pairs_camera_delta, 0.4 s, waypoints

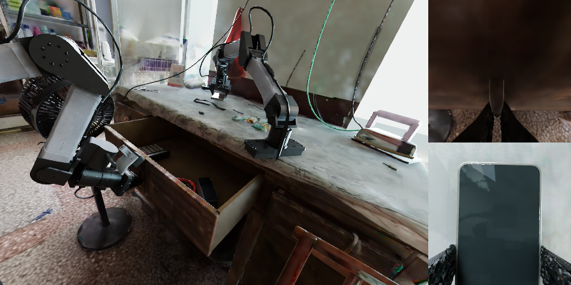R 32 -285 1040, -6 64 77, 98 19 -8, 76. L -261 134 599, 44 28 85, 76 39 -52, 9. Camera 498, 15 -88 -44

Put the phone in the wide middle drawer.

R: position x=-31 y=-16 z=-65 rotation rx=+1.1 ry=-3.7 rz=-2.0 grip=-41 | L: position x=+0 y=+0 z=+0 rotation rx=+0.0 ry=+0.1 rz=+0.0 grip=-9
